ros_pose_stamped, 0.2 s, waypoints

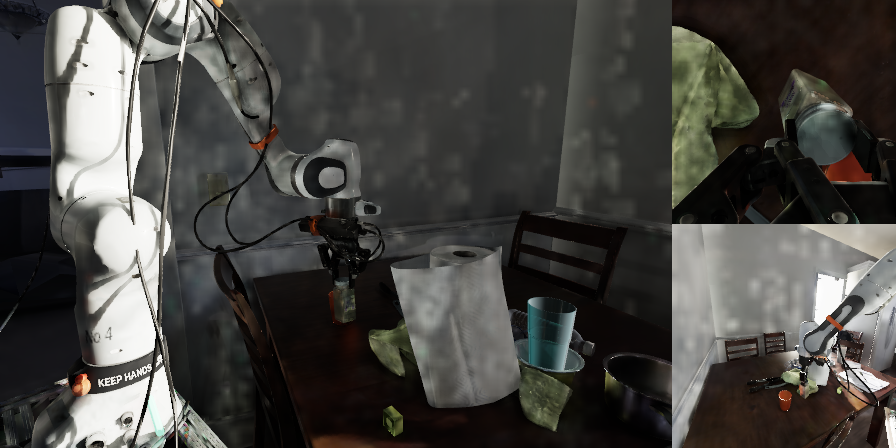R 484 -24 165, -1 0 -100, -24 97 0, 44. Camera -129 -614 497, 69 69 -21, 70 -71 -2
pose: {position: {x: 0.4840, y: -0.0244, z: 0.1645}, orientation: {x: 0.121, y: -0.993, z: -0.002, w: 0.004}}
gripper: {position: 0.0435}

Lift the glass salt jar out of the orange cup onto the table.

pose: {position: {x: 0.4767, y: -0.0283, z: 0.1279}, orientation: {x: 0.122, y: -0.993, z: -0.001, w: -0.001}}
gripper: {position: 0.0043}
